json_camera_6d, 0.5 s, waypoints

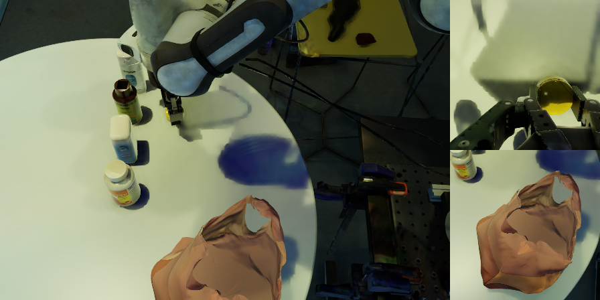R -110 -81 1009, 1 54 84, 24 82 -53, 40. Camera 815, 0 -54 -84
{"arm": {"position": [-0.110, -0.081, 1.009], "rotation": [0.972, -0.201, 0.123, 0.235, 0.816, -0.529], "gripper": 0.040}}

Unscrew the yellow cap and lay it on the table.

{"arm": {"position": [-0.111, -0.078, 1.007], "rotation": [0.972, -0.201, 0.124, 0.236, 0.815, -0.529], "gripper": 0.006}}
